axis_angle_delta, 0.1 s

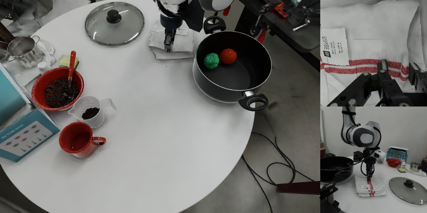R 490 -40 26, 0 0 -100, 68 73 0, 33. Camera 827 430 661, -24 -38 -89, -85 53 0

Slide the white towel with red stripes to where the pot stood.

position: 0.9 0.7 1.5; rotation: 0.53 0.82 -0.22 0.3; gripper: 0.0
